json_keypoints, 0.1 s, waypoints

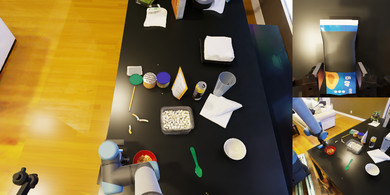R 374 197 39, 0 0 -100, 0 -100 0, 45. Camera 199 46 1116, 46 0 -89, 0 -100 0
{"arm": {"points": [373.9, 196.6, 159.5, 374.0, 229.3, 39.5, 374.2, 164.4, 39.4]}}

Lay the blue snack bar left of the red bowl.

{"arm": {"points": [372.5, 196.6, 141.7, 372.8, 229.3, 21.8, 372.6, 164.4, 21.6]}}
